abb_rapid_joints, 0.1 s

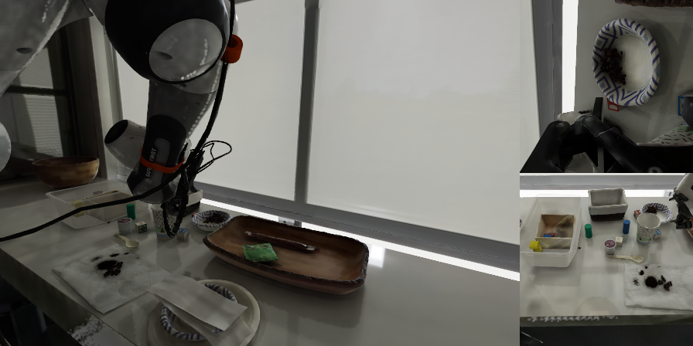R joints -69 53 75 -140 -137 140 6, 567 134 137, 70 9 -70, -69 -13 -71, 76. Camera -7 -459 421, 84 49 -22, 50 -86 2
MoveAbsJ [-68.7,52.6,74.9,-139.9,-136.5,139.5,6.1], vmax, fine, tool0;
g_MoveTo 75.9;

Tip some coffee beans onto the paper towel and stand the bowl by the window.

MoveAbsJ [-69.2,52.7,75.5,-139.5,-136.6,139.5,7.0], vmax, fine, tool0;
g_MoveTo 87.8;
